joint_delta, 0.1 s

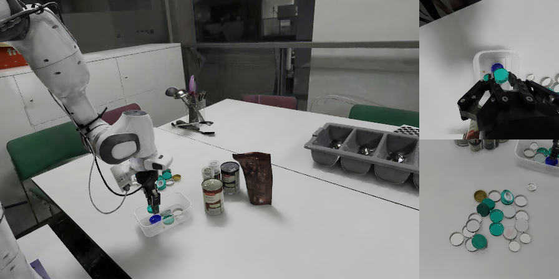R joints 7 12 -5 -152 7 163 12, 416 3 63, -1 0 -100, 28 96 0, 39. Camera 47 -666 633, 64 64 -42, 68 -73 -8

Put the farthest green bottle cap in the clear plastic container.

R491548514502520556483461
